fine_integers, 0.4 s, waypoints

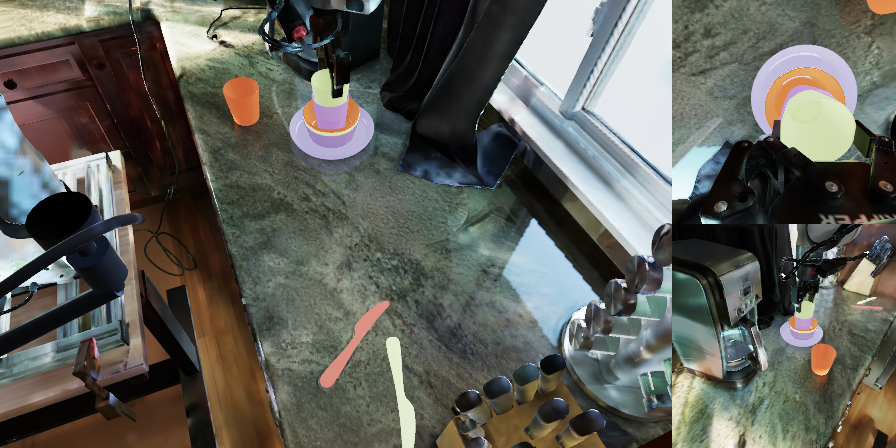R 577 48 134, -2 -1 -100, 0 100 -1, 77. Camera 337 -672 679, 20 57 -80, 94 -34 -1
57735,4829,13418,-29,-31181,178,7660

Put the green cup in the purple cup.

57662,4904,11557,37,-31376,53,3642
